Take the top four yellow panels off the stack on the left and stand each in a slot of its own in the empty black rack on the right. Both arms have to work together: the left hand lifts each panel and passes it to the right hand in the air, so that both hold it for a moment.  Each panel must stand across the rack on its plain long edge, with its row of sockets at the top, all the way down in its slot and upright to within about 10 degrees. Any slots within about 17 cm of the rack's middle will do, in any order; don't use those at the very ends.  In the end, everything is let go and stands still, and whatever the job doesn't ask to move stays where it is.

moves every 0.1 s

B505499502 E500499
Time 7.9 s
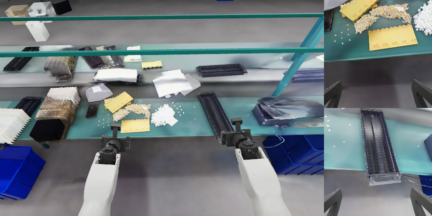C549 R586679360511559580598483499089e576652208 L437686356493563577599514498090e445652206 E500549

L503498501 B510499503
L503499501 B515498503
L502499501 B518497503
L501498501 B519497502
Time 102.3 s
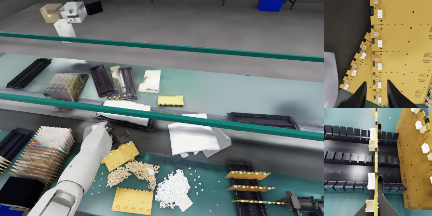C550 R627728287422561513506486599002e638629199 L423730362498599510555510417026e422640254 E500549

R500502493500501499498
R500503492
R501503491
R501503491
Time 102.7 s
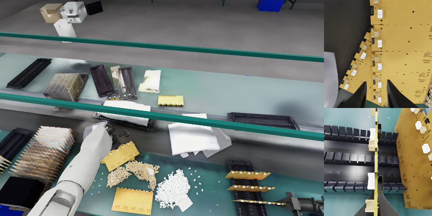C550 R627728286422561515507484598002e638629197 L423730362498599510555510417026e422640254 E500549

R500504490
R500503490499500499498
R500503490
R501504489
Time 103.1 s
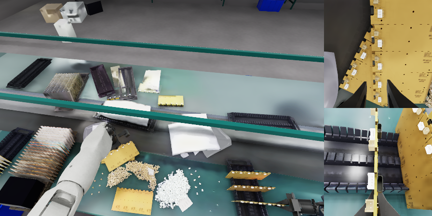C550 R627728285422561516508483598002e638629196 L423730362498599510555510417026e422640254 E500549

R501504494
R501504498498501499498e494505500
R501505499497501499498e494506501
R499506499497501500498
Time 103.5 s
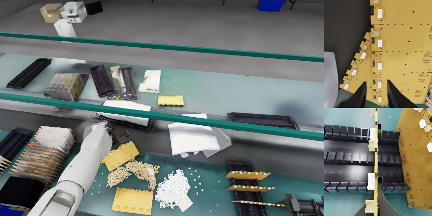C550 R627728285423561516508485598002e637630196 L423730362498599510555510417026e422640254 E500549

R501505501497500499498
R501505502497499499498
R501505502497498499498
R500504501497497499498
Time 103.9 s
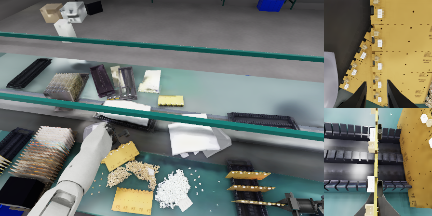C550 R627730285423562513507488599003e636631198 L423730362498599510555510417026e422640254 E500549

R499503501497497499498
R499502501498497499498
R499502501498499499498
R500503501
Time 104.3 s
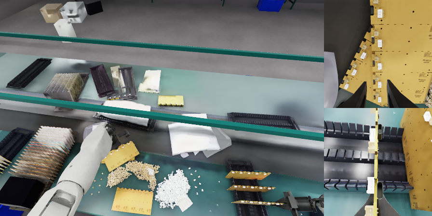C550 R627731286423563510505491599002e636631200 L423730362498599510555510417026e422640254 E500549

R500504501498502499498
R500504501498503498498
R500503500499502498498
R501503501499500499498
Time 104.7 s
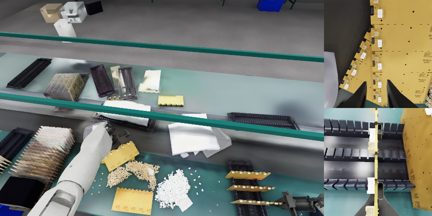C550 R627732286424565509506493600002e635632201 L423730362498599510555510417026e422640254 E500549

R501501502
hold
hold
R500501500
R500500500
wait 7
R501499501499500498498 L500506500
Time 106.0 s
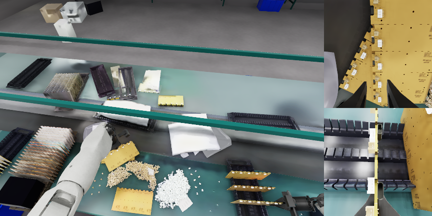C550 R627732286425565509506493600002e635632201 L423730362498599510555509417026e423640254 E500549

R503498501498499495498 L500511500
R503499502498499494498 L501515500499500500500
R501500503498500495498 L503514501
R501501504498500497498 L503511504499500499500
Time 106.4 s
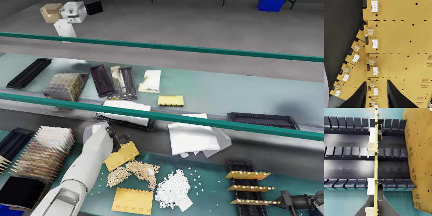C550 R627733286428569506505497600003e636631200 L423736360498600508555508417026e425640256 E500549

R501502503 L502510504
R501502502499500499527 L501509503
R502501501500500499527 L501509503
R501494501500500499521 L502508502
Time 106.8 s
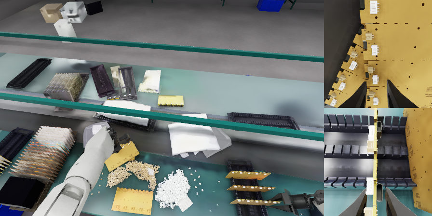C550 R627733287429571505505498600026e636631201 L423740361498600507555507417026e428640259 E500549

R501488501 L502505503
R500479501 L501503503
R504474499 L501502503
R504468497 L501502502
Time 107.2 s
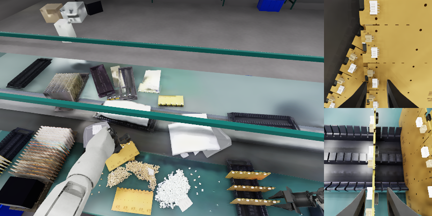C550 R626725288430571505505497600028e640627197 L423741362499600507556507417026e429639260 E500549

R503465497 L501502501
R501464497 L501501501501500500474
R501465497 L501501501501500500474
R494467499500500500500 L501501500500500500487
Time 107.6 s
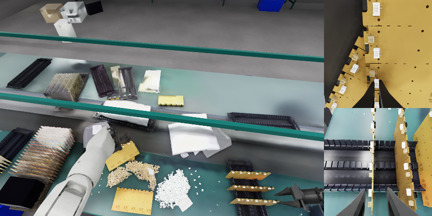C550 R626711288430571506505497600028e646620192 L423741362498600508556508417006e429639260 E500549

R488470501 L501501499500500500495
R477480505499500501500 L501499499500500500495
R471488509500501501500 L500498499500500500495
R466495512500501502500 L503490496501500501495
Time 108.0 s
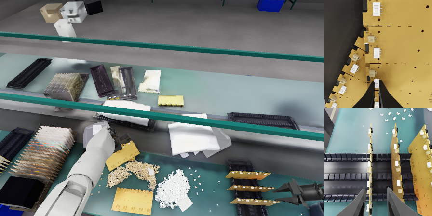C550 R618704290429570506507498600028e647617190 L424741362498600508555508417006e429640259 E500549

R464497513501501502500 L505482495503501501495
R464497515501501502505 L517475490508504502495
R465497516501501502505 L522473485513506504495
R466497517501502502505 L536476477519508504495
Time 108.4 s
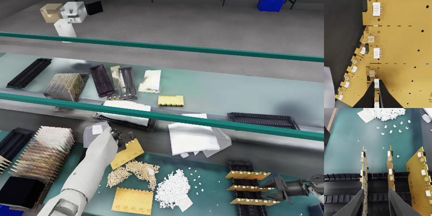C550 R604704295427568507509499600032e644622192 L432731361497598522551520416006e424645246 E500549

R466497517 L546481471522510505495e493522431
R466497515501501502500 L553481469524511505495e500521430
R465498515500501502500 L560478469527512505495e505518430
R466497516501502502500 L564476469528512505495e508516433
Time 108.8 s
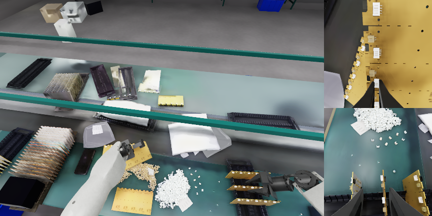C550 R591704300426567509511499599034e639628194 L447724354495587548539546420006e423651225 E500549

R466497517 L565476468528512505495e511512437
R466497516501502501500 L567477466527513505495e512509442
R465497516500502502500 L564479467525512504495e512506450
R465496516501502502505 L557483470522511504495
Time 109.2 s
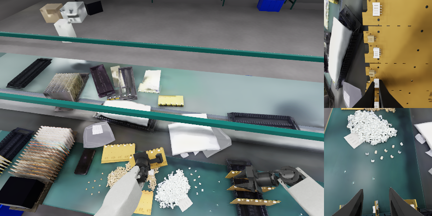C550 R578704305425566511514500599035e633633197 L473716343500564577522575438006e428654206 E500549

R466497516501501502505 L549482475522510504495
R466497515501501502505 L547478480523509505495
R466497516 L548477479523509504495
R466497516501502502500 L549480478522510504495
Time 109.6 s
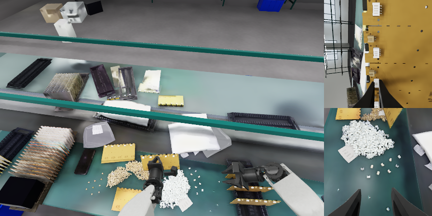C550 R565704310424564512516500599039e627638201 L492706336509535593510593464006e432655197 E500549

R465497516501502502500 L551482477521510504495
R466499515 L545485480519509504495
R465501514501501501500 L537486484517507504495
R467505515 L527488489513505503495
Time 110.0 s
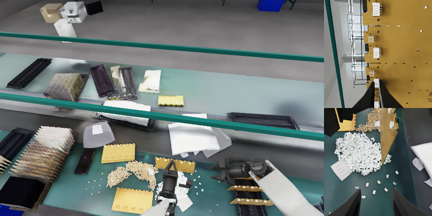C550 R552704315423563514518499598040e619643205 L510700328520511597502599488006e437655194 E500549

R468510513500501501500 L521489492511504502495
R473513510 L516492494508503502495
R478512509 L512493496506502502495
R485510507 L507494499504502501495
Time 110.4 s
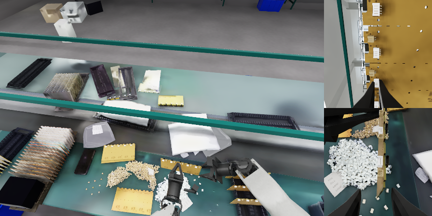C550 R541709318423562514518500598040e612647209 L516699324524503597500600497006e439656194 E500549

R488509506 L504493502503501501495
R492507504 L501494503
R494505503 L500495503
R495502502 L500497502
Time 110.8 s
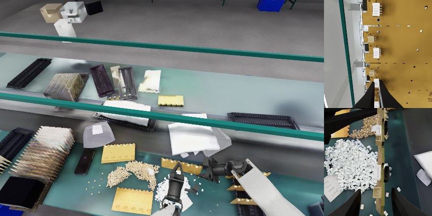C550 R538712319423563514519501598040e609649210 L517698324524502597500600498006e439656194 E500549

R497501502 L500497502
L500497501
L500498501
hold
hold
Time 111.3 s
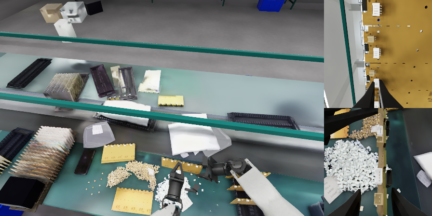C550 R538712319423562514519500598040e609649211 L517697325524501597499600499006e439656194 E500549

R501500502501500500484
R502500504501501500484
R501500503500501500467
R500500502500500500478
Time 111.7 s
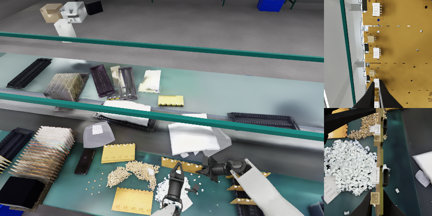C550 R538712320423562516520499598006e609649211 L517697325524501597499600499006e439656194 E500549

R500499501500500500490
hold
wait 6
L500500500500500500522
L500500500500500500522
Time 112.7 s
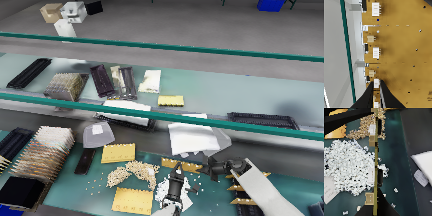C550 R538712321423562516520499598002e608649211 L517697325524501597499600499017e439656194 E500549

L500500500500500500517
hold
hold
hold
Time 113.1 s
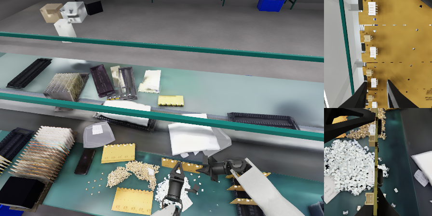C550 R538712321423562516520500598002e608649211 L517698325524501597499600499026e439656194 E500549

hold
L496500491
L492500482
R506500493 L482500469
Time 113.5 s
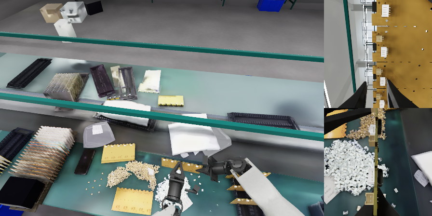C550 R538712321423562516519499598002e609649210 L516694322525499597500600501026e437655192 E500549

R512499485501499500498 L471507459
R522499471 L453509468
R532500462500498500498 L442509481
R538499454501498500498 L441505495
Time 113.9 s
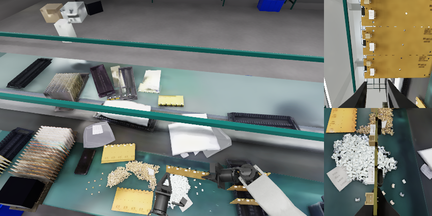C550 R546711310423562515517497599002e616645202 L499697312524501597499600500026e425650183 E500549

R540499450501498499498 L448500501
R540498446501498500498 L463501500
R539499446501497500498 L473502497
R525500465 L488505495
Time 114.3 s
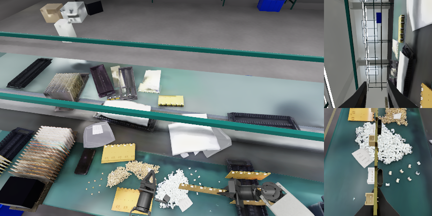C550 R561711292422562513513496599002e627636187 L484696314524500597498600501026e416646182 E500549

R526499466 L491504496
R531496466502499500498 L490502498
R524495474 L491502498
R537503472499497498498 L494502498
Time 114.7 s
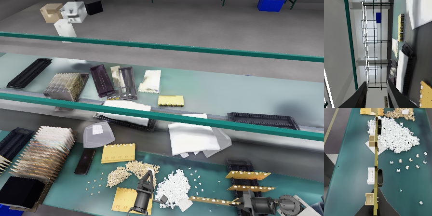C550 R571710281422562513511494599002e635627179 L482696314524500597498600501026e414646181 E500549

R547502475500497499498 L496503497
R558498484502497500498 L498503497
R567501492502498499498 L498502498
R565505492501497499498 L499502498
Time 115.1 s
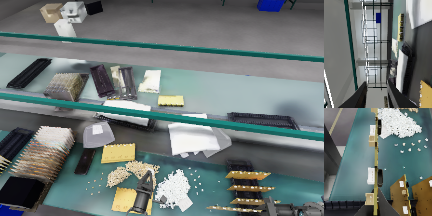C550 R592710275421561511507491599002e642619177 L481696314524500597498600500026e414646181 E500549

R562503495502497499498 L499502498
R562506497502498499498 L499502498
R562509498502498499498 L499501499
R551520497
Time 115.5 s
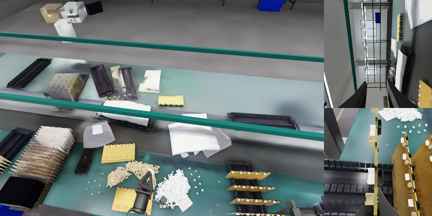C550 R616713272421561509503489599002e646616181 L481697313524500597499600500026e414645181 E500549

R538525500
R524524501
R512522499
R506517498
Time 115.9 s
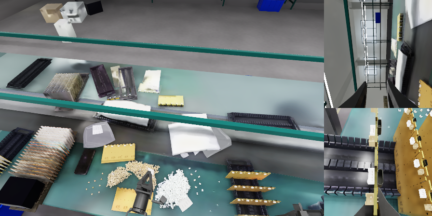C550 R625722272421561510503488599002e644620185 L481697313524500597499600500026e414645181 E500549

R504513498
R503508500
R502504502
R501501502
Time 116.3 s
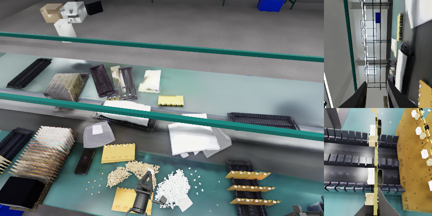C550 R626725271422561510504488599002e642623187 L481697313524500597499600500026e414645181 E500549

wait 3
R500501501
R501505500501501500498
R502508500501502500498
R501509499
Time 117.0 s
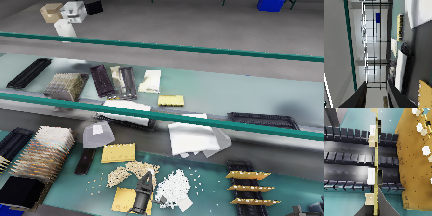C550 R627727271422561511505487599002e641624187 L481697313524500597499600500026e414645181 E500549

R500509500501502500498
R501508501
R501507502
R501506502
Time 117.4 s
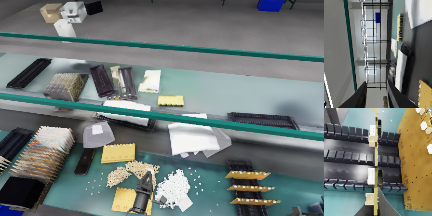C550 R627728271421560511503485599002e640625188 L481697313524500597499600500026e414645181 E500549

R501504502500503499498
R501501502500504499498
R500501502500503499498
R501500502500503499498
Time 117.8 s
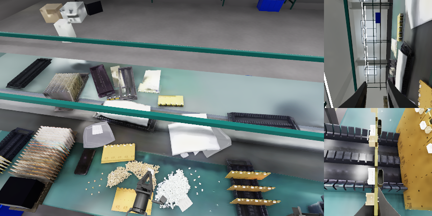C550 R627728271421560512504485599002e640625187 L481697313524500597499600500026e414645181 E500549

R501500502
R502500501e497503499
R500500500500500500498
R500500500
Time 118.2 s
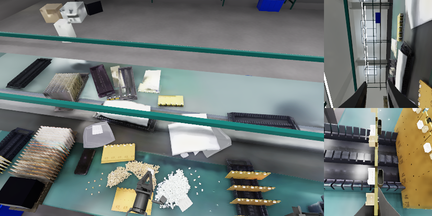C550 R627728271421561513505485599002e639625187 L481697313524500597499600500026e414645181 E500549

hold
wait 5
R500501498
R500503496500501499498
R500504496
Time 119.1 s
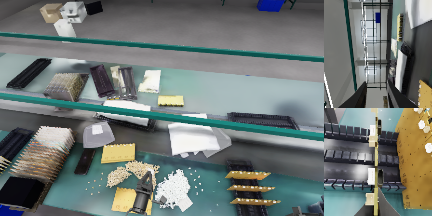C550 R627728271422561513505485599002e639625186 L481697313524500597499600500026e414645181 E500549

R500504496
R500505494
R500504494
R501504493499501499498
